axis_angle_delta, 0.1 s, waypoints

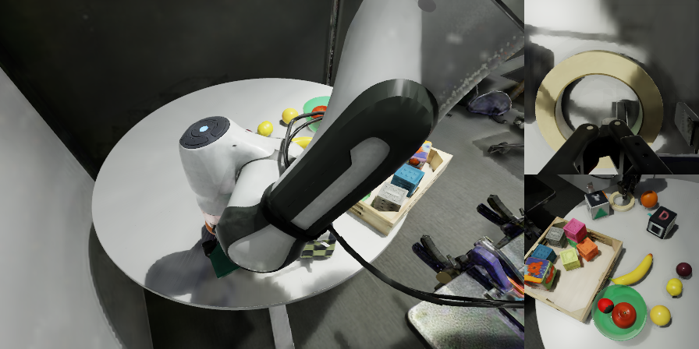R 444 487 16, -1 -1 -100, 2 100 -1, 51. Camera 164 528 547, 65 -25 -72, -44 -89 -9

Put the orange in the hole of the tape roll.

position: 0.0 0.0 0.0; rotation: 0.98 -0.14 0.11 0.6; gripper: 5.0
